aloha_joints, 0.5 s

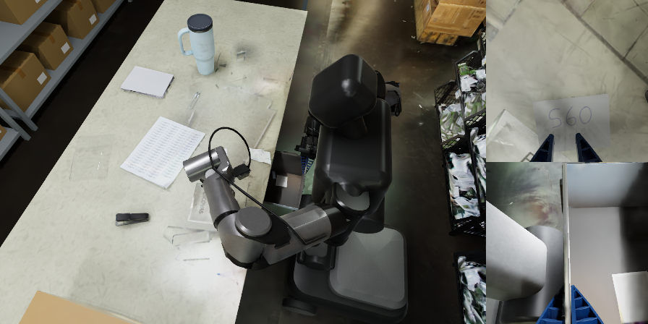R joints 39 -40 -2 -144 98 -75 11, 81 -99 -88, 0 78 -63, 100 0 -1, 3. L joints -105 66 -92 -102 -65 -72 -13, 357 145 23, -10 -14 -99, -77 64 -1, 17. Camera 183 570 1021, 12 -50 -86, -97 -24 0
[-1.828, 1.153, -1.603, -1.775, -1.128, -1.256, -0.234, 0.17, 0.688, -0.692, -0.036, -2.510, 1.712, -1.302, 0.185, 0.03]

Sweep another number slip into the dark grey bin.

[-1.855, 1.140, -1.663, -1.796, -1.120, -1.206, -0.242, 0.16, 0.688, -0.692, -0.036, -2.510, 1.712, -1.302, 0.185, 0.00]
